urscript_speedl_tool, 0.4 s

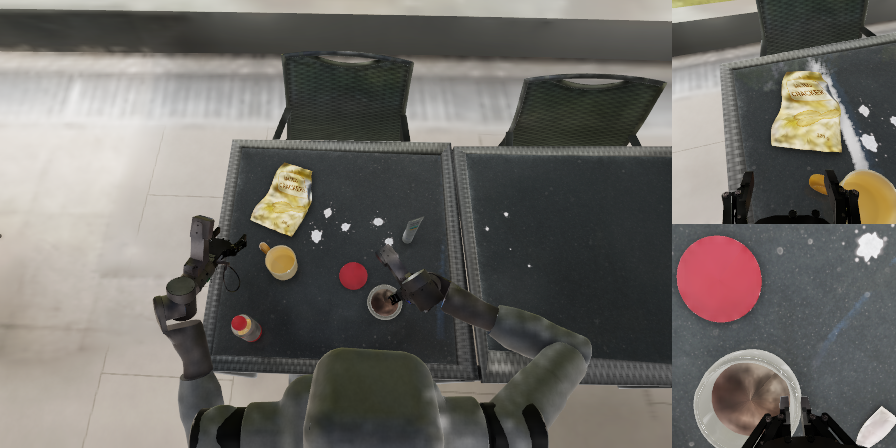R 166 1195 270, -11 98 18, 86 0 52, 10. L -309 1028 398, 23 56 80, 96 0 -27, 70. Camera 1231, -1 92 39, 100 2 0

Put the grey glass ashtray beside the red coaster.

speedl(in_tool([-0.002, 0.000, 0.006, 0.00, 0.00, 0.00]), a=5) # right
rq_move(255) # right
speedl(in_tool([0.000, 0.000, 0.000, 0.00, 0.00, 0.00]), a=5) # left
rq_move(0) # left
